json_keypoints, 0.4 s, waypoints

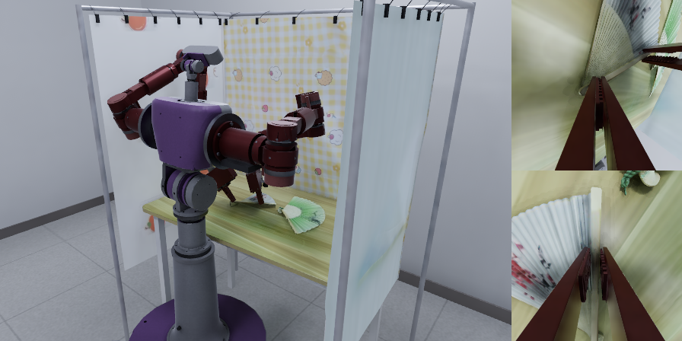R 394 14 30, 11 -22 -97, -81 -58 4, 9. L 321 120 34, 20 -57 -80, 28 -74 61, 0. Camera -810 -966 741, 72 60 -34, 64 -77 0
{"right": {"points": [380.6, 40.6, 146.1, 405.8, 22.3, 29.3, 381.9, 5.2, 30.5]}, "left": {"points": [297.7, 188.9, 129.3, 324.3, 112.8, 39.9, 318.7, 127.7, 27.8]}}

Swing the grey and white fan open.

{"right": {"points": [403.4, 68.6, 147.5, 431.3, 56.9, 30.8, 417.9, 36.9, 32.0]}, "left": {"points": [298.8, 189.1, 127.2, 325.2, 114.5, 36.5, 319.5, 129.6, 24.7]}}
